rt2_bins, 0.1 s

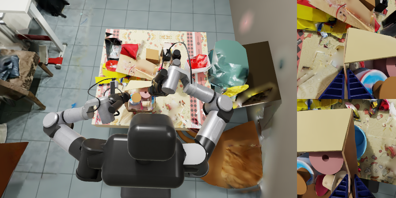R 360 -51 226, 12 25 -96, 6 -97 -25, 13. L 372 130 213, 61 -22 -76, 4 -95 31, 7. Camera 13 -11 1206, 31 0 -95, 3 -100 1

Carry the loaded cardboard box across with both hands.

0 128 116 128 128 128 128 255 128 116 128 128 128 128 255
